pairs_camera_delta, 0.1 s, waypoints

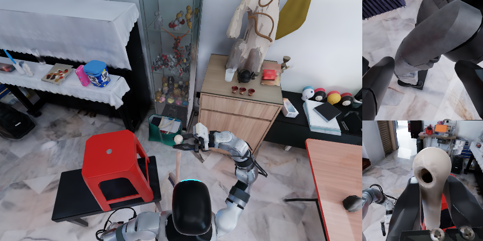R -15 81 641, -99 6 14, 2 -84 54, 20. L -190 571 954, 75 30 59, 29 66 -70, 68. Camera 1797, 0 -64 -77

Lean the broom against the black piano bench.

R: position x=+0 y=+0 z=+0 rotation rx=+0.0 ry=+0.0 rz=+0.7 grip=-20 | L: position x=+0 y=+6 z=-3 rotation rx=-1.1 ry=+0.4 rz=+0.4 grip=+1
